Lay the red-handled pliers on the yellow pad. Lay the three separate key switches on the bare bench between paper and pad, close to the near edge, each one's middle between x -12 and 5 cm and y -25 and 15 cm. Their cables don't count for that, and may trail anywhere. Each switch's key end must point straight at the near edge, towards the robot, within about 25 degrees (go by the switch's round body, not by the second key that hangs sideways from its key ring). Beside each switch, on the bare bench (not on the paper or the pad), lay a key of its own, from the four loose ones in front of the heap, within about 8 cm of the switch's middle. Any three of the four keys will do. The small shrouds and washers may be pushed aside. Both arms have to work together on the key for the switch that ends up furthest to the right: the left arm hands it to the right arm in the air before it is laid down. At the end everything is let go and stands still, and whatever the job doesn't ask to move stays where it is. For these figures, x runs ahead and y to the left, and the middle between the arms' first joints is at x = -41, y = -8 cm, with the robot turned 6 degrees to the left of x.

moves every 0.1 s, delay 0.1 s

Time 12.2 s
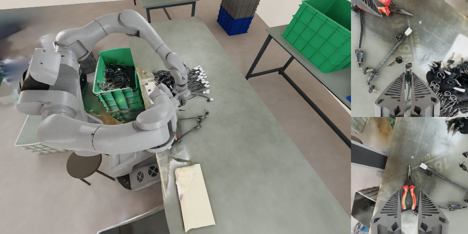C559 R492728360500600501585500553062e489602290 L518722412510599510429500570018e449591440

R501512498
R502510498
R501509499
R501509499
R502509498
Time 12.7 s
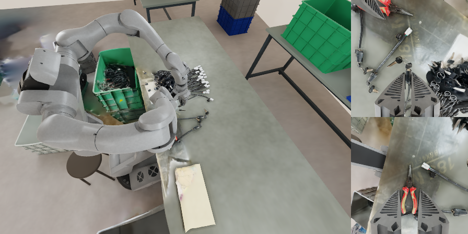C559 R492732360500600501585500553062e490605291 L518722412510599510429500570018e449591440

R502509498
R501508498499499499500
R501506498
R502504497
R504504497
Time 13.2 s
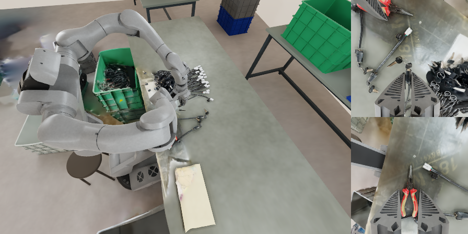C559 R491734361500600501584500554062e490606292 L518722412510599510429500570018e449591440

R504504497
R503503497
R502503497
R501502498
R501501499
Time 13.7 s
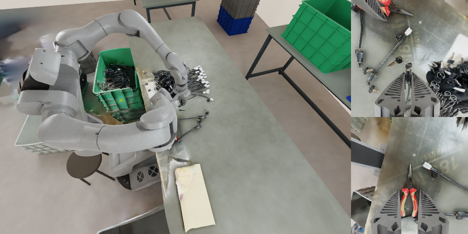C559 R492735360500600500584500554062e490607292 L518722412510599510429500570018e449591440

hold
hold
R501500499500500500460
R500500499500500500460
R500500500500500500460
R500500501500500500461
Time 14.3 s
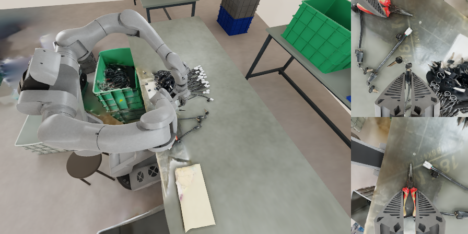C559 R492735360500600500584500554040e490606292 L518722412510599510429500570018e449591440

R500500501500500500461
R500500500500500500461
R501476497
R503452493
R504463496
R503484502
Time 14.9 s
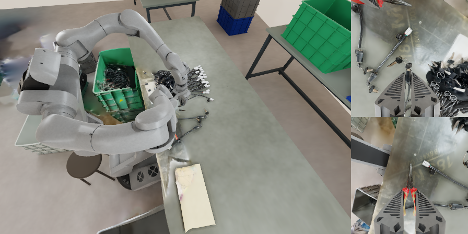C559 R493726357500600499584500554040e489601289 L518722412510599510429500570018e449591440

R498496502
R498497502e500502497
R498498502e500503497
hold
hold
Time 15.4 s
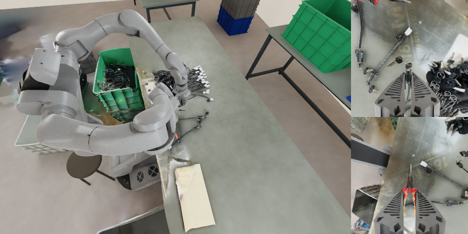C559 R493724358501600499584500554040e489599288 L518722412510599510429500570018e449591440

hold
hold
hold
hold
R506496486 L494495501500503500490
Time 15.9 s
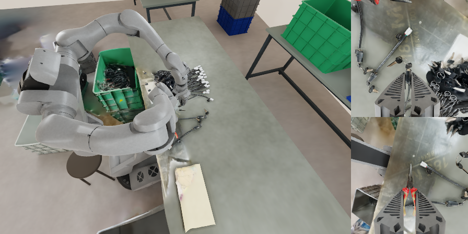C559 R493723358500600500584500554040e489599287 L518722412510599510429500570018e449590441

R511493473500499500490 L487491502500506500490
R512493472 L488491504500506500490
R513492474 L489492503500507500490
R514493469501499500490 L487493503500508500490e491484506
R514492468e485495464 L485493503500508500490e490483506
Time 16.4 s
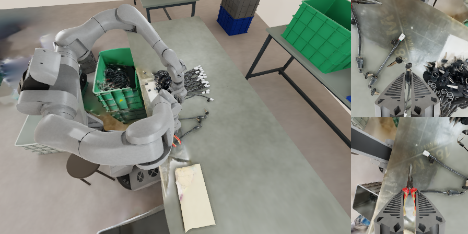C559 R499721343500600499583500556040e485595275 L511719413510599509437499578018e445586445

R509493480e490499476 L492492501499505499490
R508497478 L491495502499505499490
R511499471500499501490 L486497504500507500490
R514498468 L484497503500508500490
R511497480 L490498502500506500490
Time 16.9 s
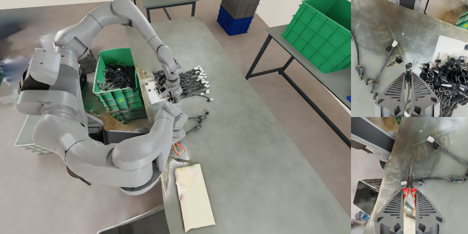C559 R503720331500600499582501557040e479594263 L505716413511599507445500584018e441581448

R511497479 L490499502500506500490e495493502
R513499470500499500490 L487500502500507500490e493492504
R515499467e480507474 L485499502500508500490
R511498480e486507481 L490500502500506500490
R508500478501500500490 L489501502500506500490
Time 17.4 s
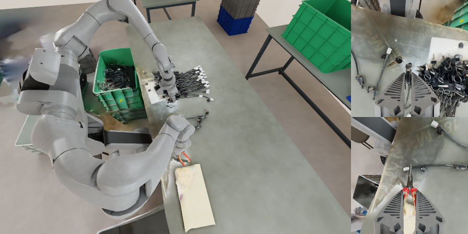C559 R510719318500600499581500558040e472594253 L499716414512599506455500589018e438578451

R512500470 L486502502500507500490
R515498467 L483502502500508500490
R511498479 L489501502500506500490
R510499479e487511487 L489503501500506500490
R512500470500499500490e484514485 L487506502500507499490
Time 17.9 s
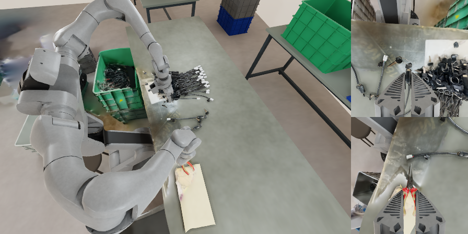C559 R515719304500600500581500559040e465597246 L493717414512599505465500594018e435577454

R513500466 L483508502500508500490
R508500478 L488505501499505500490
R509500478501500500490 L491508501499504500490
R512501470 L490512501500505500490
R514501466500499500490 L487516501500506501490
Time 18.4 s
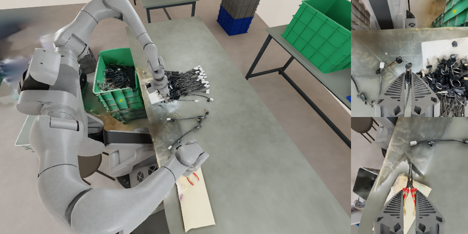C559 R520719291500600500580500560040e459601240 L488720415514599503475500597018e432578457

R509500477 L490512500500504501490e498510506
R508503477 L492513500500503500490e500511506
R511506470 L493516500
R510507468500499501490 L493517500500502501490
R506506478 L495513500
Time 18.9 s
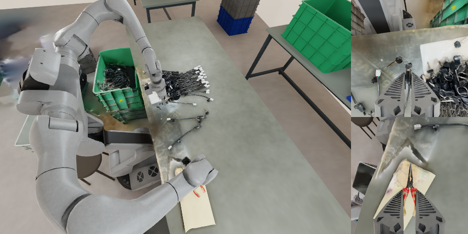C559 R527720277501600500579499561040e456604239 L485726415514599503481500598018e433582458

R504510484 L497510501
R504513488 L499508501
R504512490 L500508501
R503509491 L500507501
R503507493 L499506501
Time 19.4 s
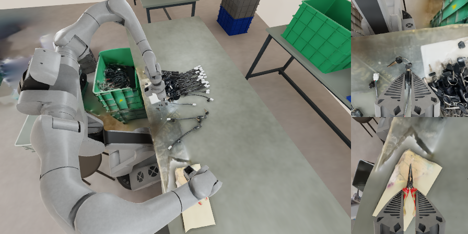C559 R529725269500600500579500561040e457605239 L484730415513599503482500598018e434584458

R503506495 L499505502
R502505498e500506500 L500505502
R501505499e499506500 L500505501
R497508498 L500505501
R499507498 L500505501
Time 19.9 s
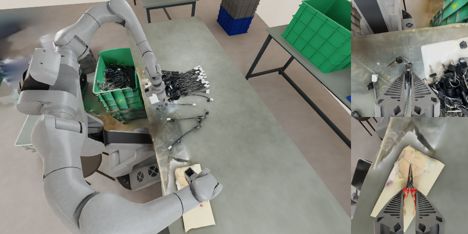C559 R529728268500600500579500561040e458607239 L484732415513599503482500598018e435585457

R501505500 L500505501
R501503500 L499504501
L499503501
L500502501
R501499501 L500502501
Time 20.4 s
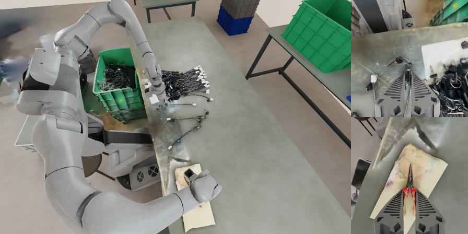C559 R529730267500600500579501561040e458608240 L484733415513599503481500598018e435586457

R501499501 L500502501
L499502501
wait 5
R500500500500500500519 L500500500500500500520
R500501500500500500519 L500500500500500500520
R500501500500500500518 L500500500500500500517
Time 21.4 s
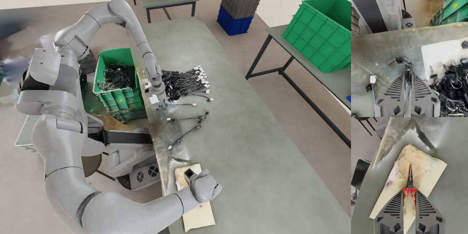C559 R530729267500600500579500561047e458608240 L484733415513599503482500598026e435586457

hold
hold
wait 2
R500484504500498500500 L500487501
R500468507500497499500 L499475501500501500500
R502472520501492498500 L496472504500504501500
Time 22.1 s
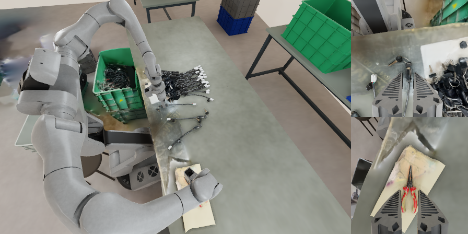C559 R529725268500600500578500563057e458607240 L483731416513599503482500598036e434585458

R504483531502488498500 L495473506501506501500
R502491524501490498500 L495482505501504501500
R502496525500489498500 L493488508501505502500
R502499533501486498500 L489490511501508503500
R502500532501486498500 L492490512501508502500e489496507
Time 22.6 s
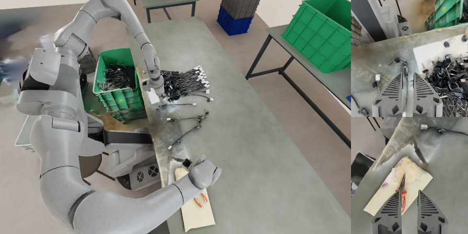C559 R531719281503600502565496576057e459603241 L480722419511599503492498600036e429578459

R500502531500487498500 L492492513501508501500e489498507
R501501535500486498500 L490494514501509502500
R500501532500486498500 L490495512501509502500
R500502531500486498500 L491496513502509502500
R500501535500486498500 L489498514501509503500
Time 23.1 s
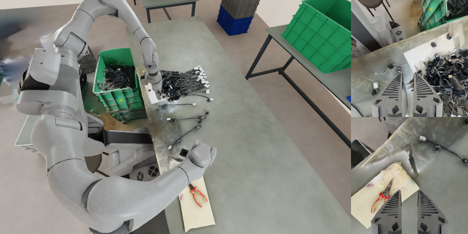C559 R533719299508600505543492590057e466600247 L475719426508600504510495599036e424576462

R499501532500487498500e512502511 L490498513501508502500
R500502531500486497500e512504511 L489498514501509502500
R498504532499486498500 L488498514501510503500
R498502532499487498500 L488499513501508503500
R500502532499486498500 L489499514501508502500e491504507
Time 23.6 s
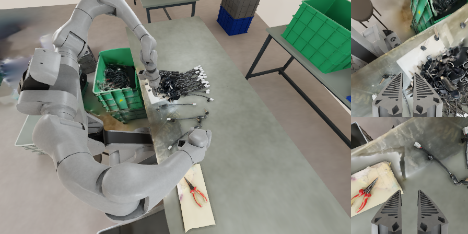C559 R534719315511599507522491597057e472600253 L470719432504600505525495597036e422576464

R500502535499485497500 L488499515501510503500
R501501531499487497500e512503516 L488499511500509503500
R500501531499487498500e512505516 L489499512500508503500
R499504531499486498500 L488498513500509503500
R500503530499487497500 L490498512500509502500
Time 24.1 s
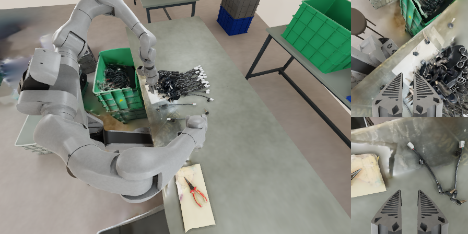C559 R535719332514599509497491600057e479600262 L464719439500600506540495591036e418577467

R500502531499487497500 L489499511500509502500
R501501535499486497500 L488499512500509503500
R501501531499487497500 L489499511500508503500
R501504531498487496500 L489502511500509503500e496495500
R502506532498487496500 L488504511500509503500e497492498
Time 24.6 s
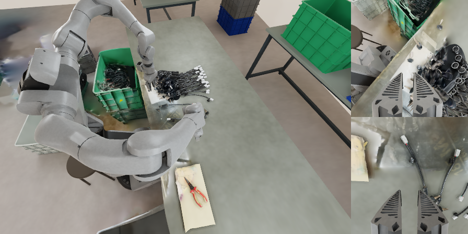C559 R536719348518598511474494596057e484600272 L459720446496600506555497584036e414578469

R500506530499488497500e508510522 L494501509500508501500
R500504517499493499500e505509512 L498499504500505500500
R499506512499494499500 L496501503500504501500
R501505514499493498500 L495503505500505501500e504490494
R500505515499494499500 L495503504500504501500e505488492
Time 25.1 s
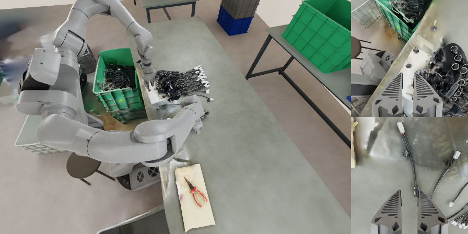C559 R537721359520597513458497591057e488602281 L454722450493600507564499577036e413577469

R500504512499495499500 L505498503500504499500
R500503510499496498500 L501500503500503500500
R500502508499497499500 L499501501500502501500
R501501507500497499500 L500501500500502500500
R501501506 L500501501500502500500
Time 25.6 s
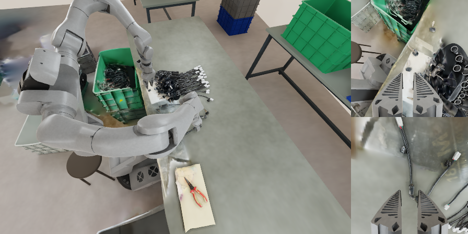C559 R537723365521597513451499587057e489603286 L454723452493599508568499573036e414574467

R500502506500498499500 L498501500e502495497
R501502506500497499500 L499501501499502500500e502495496
R501501506
R500500503 L503498499
L501499499
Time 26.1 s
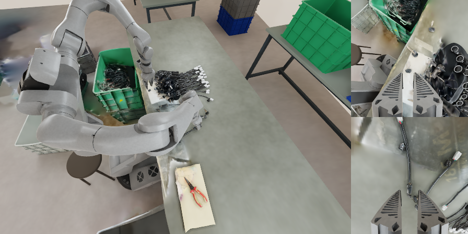C559 R537724367522597514448500585057e489604288 L453723453492599507570500572036e415573467

hold
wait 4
R502509501500500500482 L500509501500499500500
R504516502500501500482 L499517502500497500500
R504518502500501500493 L497518501500497501500
R504515501 L497515500500497501500
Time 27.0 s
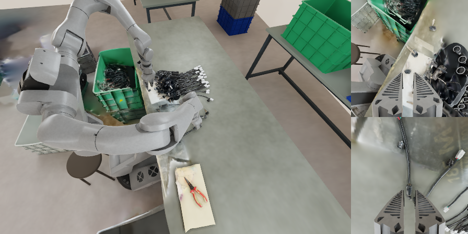C559 R538727368522597514448499586038e490606289 L453727453493599507569500573036e416575467

R503512500 L498512500
R503509500 L498509500
R503508499 L499507499499498500500
R503507499 L500506500e499508504
R502507499 L499506500
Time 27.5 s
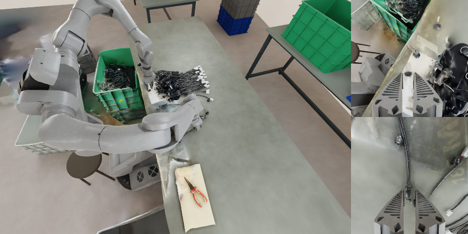C559 R539732368522597514448499586038e490610291 L452732453492599507567500575036e418579467

R502507499 L498506502
R503507498 L499506503501499500500
R503507498499501500500 L500505502
R502505497 L500503500
R500503497
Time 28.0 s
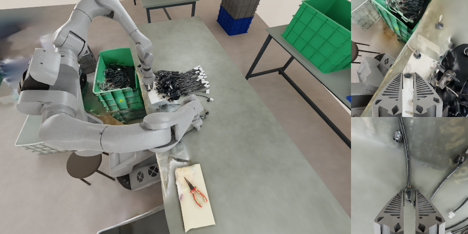C559 R540734369522597514449500586038e490611292 L452734454492599507566500575036e418581468

R500502497
R500502497
R500502497
R499502497
R499501498
hold
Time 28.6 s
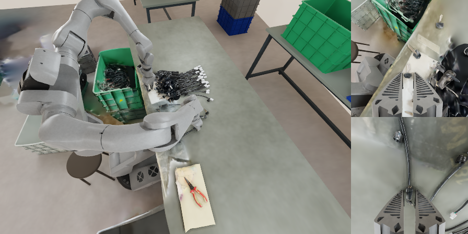C559 R540735368522597513449500586038e490612293 L452735454492599507566500575036e418581468

hold
hold
R500500500500500500463 L499500499500499500464
R501500500500500500462 L499500499500499500464
R501500500500500500483 L500500501500500500475
R500500500500500500483 L500500501500500500475
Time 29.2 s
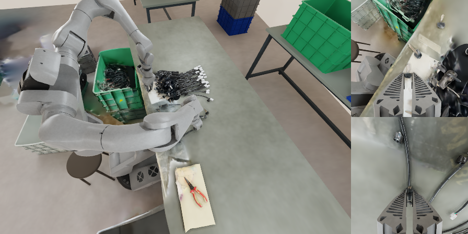C559 R540735368522597513449500586019e490611292 L452735454492599507565500576025e418581468

R500500500500500500483 L501500502500500500475
R496476499 L503476498
R493452497 L505452494
R499461499 L505464496
R503483503 L503487500
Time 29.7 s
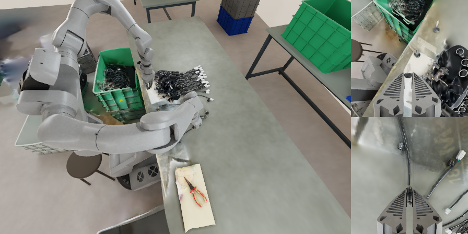C559 R537726367521597512449500586019e490606290 L453724453492599506565500576025e415576468

R500496503 L498498499
R500497503 L497500499
R501497503 L497500499
R501497503 L497500499
R501497502 L498500499
R501498501
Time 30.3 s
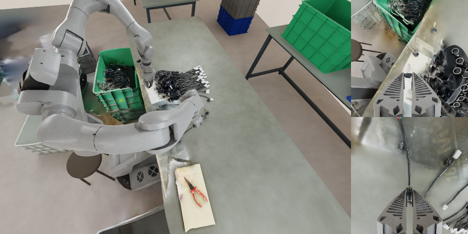C559 R538723367522597513449500586019e489604289 L453723452492599507565500576025e414574467

hold
hold
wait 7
R493487497499496500490
R486474494498491500490
R487473493498490500490
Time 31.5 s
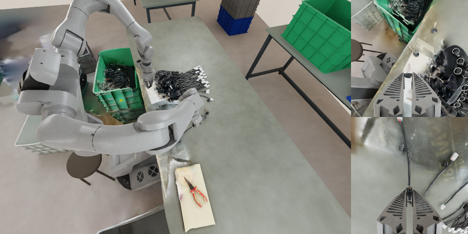C559 R536720366521597513446501584019e489602288 L453723452492599506565500576025e414574467

R487473493497487500490
R484471492495483500490 Le503495496
R486479494495482501490 Le504495496
R490491496496481501490e500499503 L504499500
R491499496496481501490e502505504
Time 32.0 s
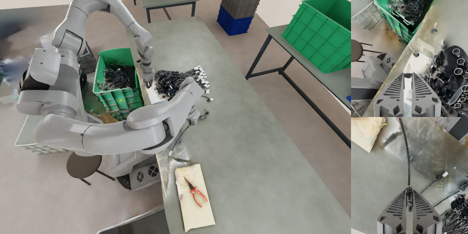C559 R529707363517598511425505566019e488593287 L453723452492599507565501576025e415573467

R489504494495481502490
R489503495495481502490
R489503496496481503490
R489503496496481503490
R487503495496481503490
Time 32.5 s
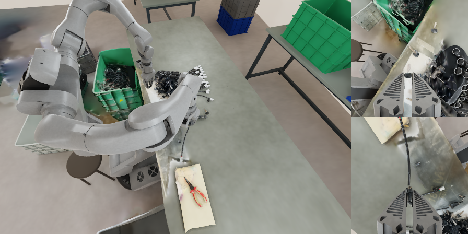C559 R526707361512599509407507536019e488594289 L453723452492599506565500576025e415573466

R487503496497481503490
R488502497497481502490e498487502
R490502497497480502490e497485501
R492499499498479502490
R490500497498480502490
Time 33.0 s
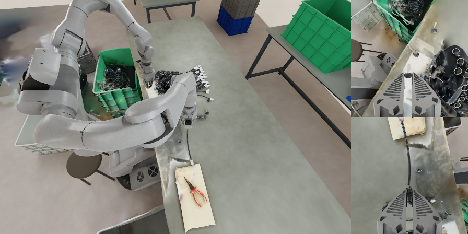C559 R521707359505600506400505501018e488590290 L453723452492599507565500576025e415573466

R490501496498481502490
R490501497499480503490
R490501496499480503490
R490501496499480503490 L506497491500498500490
R491501496499480503490 L512494483500496500490
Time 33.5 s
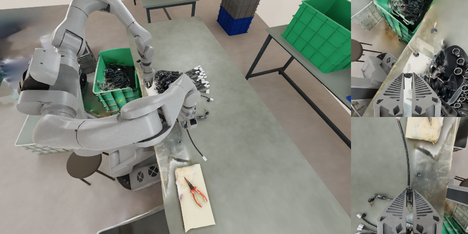C559 R517707357499600505406501466018e486586288 L453722451492599506564501577025e416573466

R490501496499480503490 L515495481501496500490
R490502495499480503490 L515496480502496501490
R490502494499480503490 L516498478501496501490e526494478
R490502494499481504490e498492502 L517499477501496500490
R491501494500481504490e497490503 L521499476501496499490
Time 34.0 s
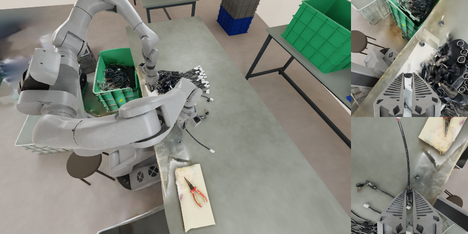C559 R513708356492600502424496436019e486585287 L461720439491599505557501582025e425571458

R493499496500479503490 L521500475501496500490
R492500495500480503490 L520502474501495500490
R491502493501481503490 L520502474501495500490
R490504491501481504490e499494506 L520501474501495500490
R490503491500480505490e499492510 L520501474501496500490
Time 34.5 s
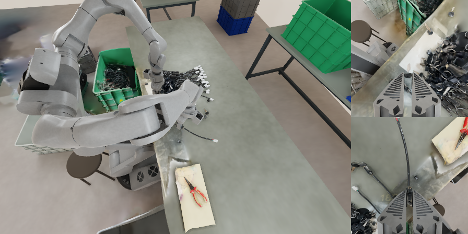C559 R510707354487599500451494413019e485583287 L471719426491599504548501588025e437571446

R492499497501479504490 L520503474501496500490
R493501494501480503490 L520503474500495500490
R490504492501481504490e501499508 L519506475500495500490e516512481
R490503493502481505490e501498512 L518509475501496500490
R488510492502480504490 L513516478501496500490
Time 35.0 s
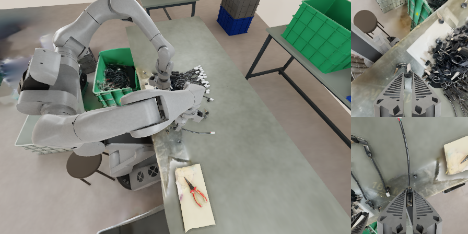C559 R506707352480598498484495401019e485583291 L482720412490599503539501592025e445574435

R484520490502481504490 L512520481501496500490
R481530489501485504490 L508519487
R482533491501488504490e504511512 L504517492
R482532492501490503490e503509513 L503514494500499500490
R488521491500493502490 L502509496
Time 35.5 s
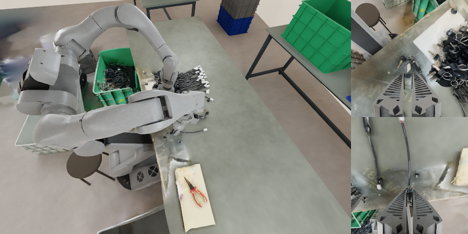C559 R500718350476597497511500401019e487587294 L487728405490599504534500594025e451581427

R491519493499497502490 L501506497
R495521493499498501490 L500505498
R496521493 L500505499
R496517494499499501490 L500504500
R497514494e501504508 L500504500
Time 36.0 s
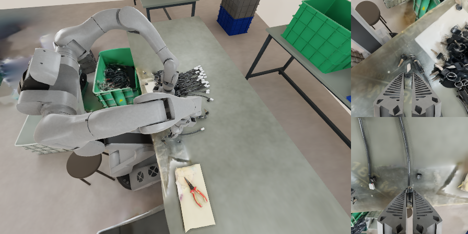C559 R497727349475597496516500401019e488592296 L487731404490599503533500594025e452583426

R497512495499498501490e500501509 L500503500
R497507495 L500502500
R497507495 L501503501
R498508493 L501504501
R498508494 L500504501
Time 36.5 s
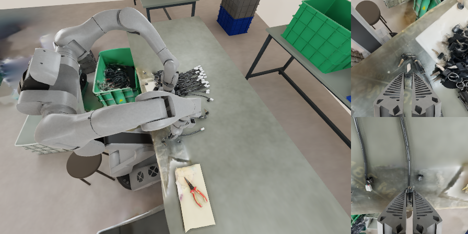C559 R496731349474597496518501402019e489594299 L487732404490599503533500594025e452584426

R499508494 L500504501
R500509494 L500504501
R500507494e500498504 L500503501
R499504494e499496504 L500502501
R498501496 L500502501
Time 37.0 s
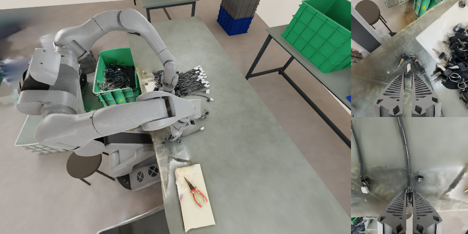C559 R496734348475597496518500402019e489595300 L487733404490599503533500594025e453585426

R498500497 L500502501
R498501496
R498501496
R499501497
R499501498
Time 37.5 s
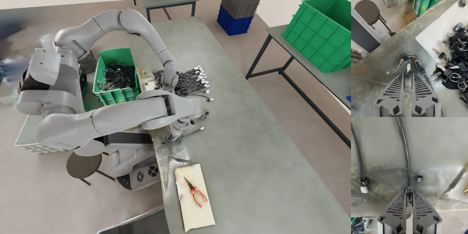C559 R496734348474597495518500402018e489594301 L487734404490599504534500594025e453585426

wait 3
R499500499500500500520 L500499500500500500514
R500500500500500500520 L500499500500500500511
R500500500500500500517 L500500500500500500510
hold
hold
